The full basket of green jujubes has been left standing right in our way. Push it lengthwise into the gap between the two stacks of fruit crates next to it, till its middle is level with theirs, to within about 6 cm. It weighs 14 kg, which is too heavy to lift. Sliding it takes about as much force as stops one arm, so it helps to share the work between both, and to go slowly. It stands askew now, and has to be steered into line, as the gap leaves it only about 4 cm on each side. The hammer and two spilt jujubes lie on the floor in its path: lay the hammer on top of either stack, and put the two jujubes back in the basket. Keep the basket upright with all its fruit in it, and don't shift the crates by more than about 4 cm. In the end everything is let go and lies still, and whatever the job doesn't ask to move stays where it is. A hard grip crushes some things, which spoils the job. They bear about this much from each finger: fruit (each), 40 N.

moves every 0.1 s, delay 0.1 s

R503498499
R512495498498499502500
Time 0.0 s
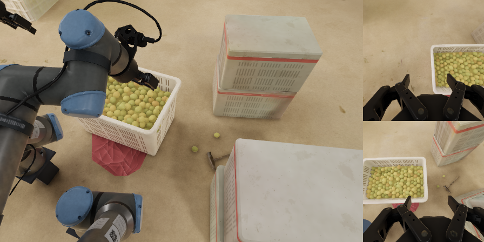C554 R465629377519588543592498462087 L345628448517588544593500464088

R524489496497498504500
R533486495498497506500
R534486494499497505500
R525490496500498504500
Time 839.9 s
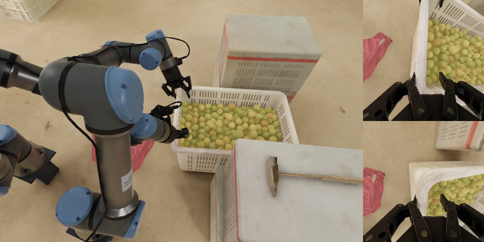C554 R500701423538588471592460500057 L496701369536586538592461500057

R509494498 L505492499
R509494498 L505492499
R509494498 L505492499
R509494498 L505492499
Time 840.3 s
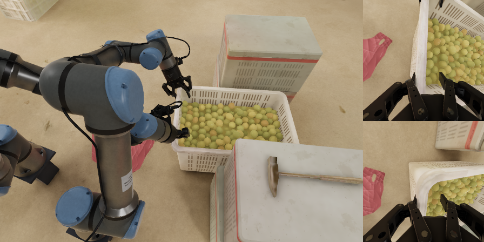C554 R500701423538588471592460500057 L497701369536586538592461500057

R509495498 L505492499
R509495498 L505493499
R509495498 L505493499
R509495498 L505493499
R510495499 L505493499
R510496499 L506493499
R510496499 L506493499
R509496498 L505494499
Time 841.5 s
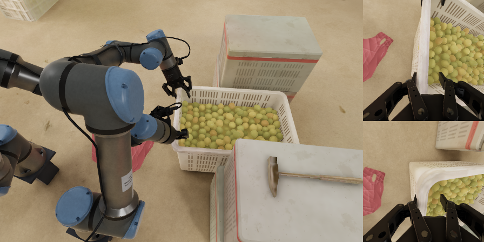C554 R500702423538588471592461500056 L496702369535586538593462500056

L497498500
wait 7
R501500500 L500500501
R503500499499500499500 L501501501500500498500
R504500499 L502502501
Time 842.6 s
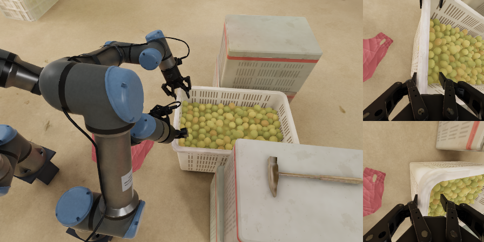C554 R499702423538588471592460500056 L495701369536585538592461500056

R505500499 L501503501
R504501500 L501502501
R504500500 L501500501
R504500499 L501499501
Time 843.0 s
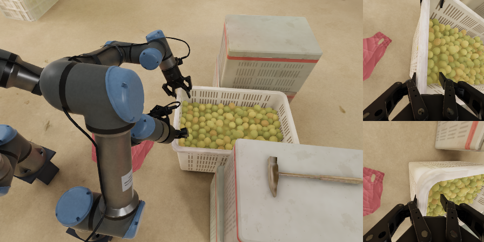C554 R500702423538587470592460500056 L496701369537585538592460500056

R505499499 L501499501
R505499499 L502498501
R506498499 L502498500
R507498499 L503497500
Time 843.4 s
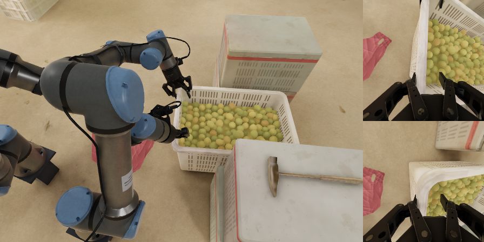C554 R500702423538588470592460500056 L496701369537585538592460500056

R507497499 L503496500
R507497499 L503496500
R508496499 L503495500
R508496499 L504495500
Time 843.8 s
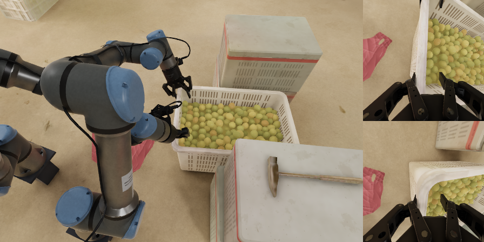C554 R500702423538588470592461501057 L497701369536585537592461500057

R508496499 L504495500
R509495499 L504494500
R508495499 L504494500
R509495499 L504494500
R508495498 L504494500
R509495498 L505493500
R508495498 L504493499
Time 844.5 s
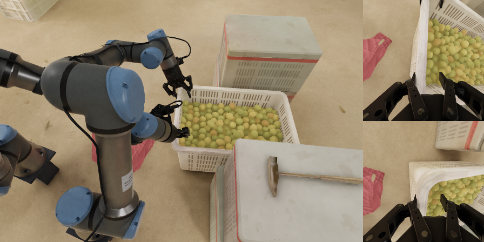C554 R501701423538588470592461501057 L497700369536585538592461500057

R509494498 L505493499
R508494498 L505493499
R509494498 L505493499
R508495499 L504494500
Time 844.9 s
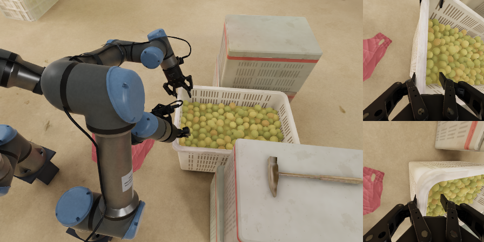C554 R501701423538588470592461501057 L497700369536586538592461500057

R508496498 L504494500
R508496498 L504495499
R508496498 L504495499
R509496498 L505495499
R509496498 L505495499
R509496498 L505495499
R509496498 L505495499
R509496498 L505495499
R509496498 L505495499
R509496498 L505495499
R509496498 L505495499
R509496498 L505495499
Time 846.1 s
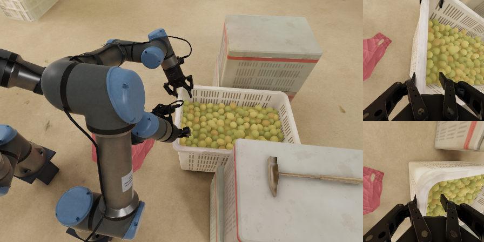C554 R502701423537588470592461501057 L498700369536585538592461500057

R509496498 L505495499
R509496498 L505495499
R509496499 L505495500
R509496499 L505495500
R509496499 L505495500
R509496498 L505495499
R509496498 L505495499
R509497498 L505496499
R509497498 L505495499
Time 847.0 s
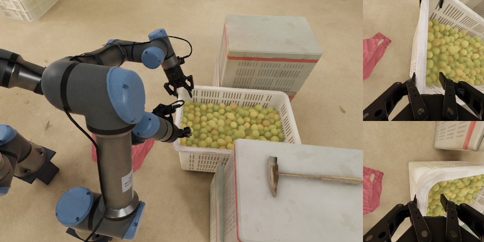C554 R502700423538588470592461501057 L498700369536585538592461500057

R509497498 L505495499
R509496498 L505495499
R509496498 L506495499
R500500500500500500500 L500500500500500500500
R500500500 L500500500
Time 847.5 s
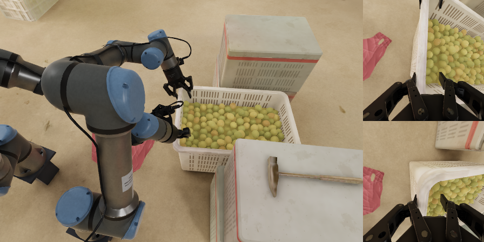C554 R501702423537588470592461500056 L498700369535586538592462500058

L498499500
L500498500
hold
hold
